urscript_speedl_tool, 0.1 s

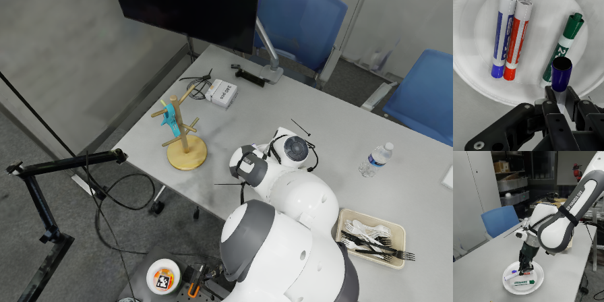R 134 980 524, -13 92 38, -92 3 -38, 18. Camera 1068, 0 87 50, 100 0 0

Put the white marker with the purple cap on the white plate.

speedl(in_tool([0.032, -0.037, 0.029, 0.10, -0.04, 0.23]), a=5)
rq_move(255)
